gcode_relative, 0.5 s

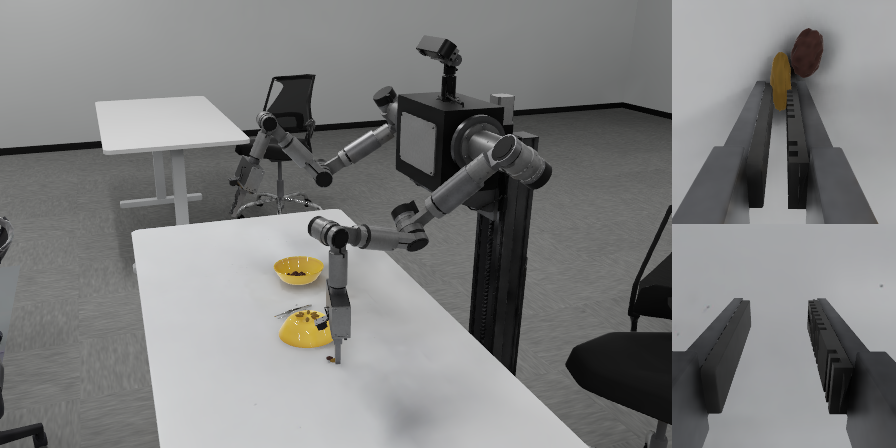R 547 -388 153, 42 0 -91, -1 -100 0, 24. L 457 353 12, 1 1 -100, -25 -97 -1, 6. Camera 940 1680 869, -32 -88 -34, -94 34 0

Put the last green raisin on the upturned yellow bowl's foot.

T1 G91 G1 X0.0 Y0.0 Z0.0 A0.0 B0.0 C0.0 S25.1
T2 G91 G1 X-4.1 Y0.7 Z50.7 A-0.2 B0.5 C0.5 S5.3
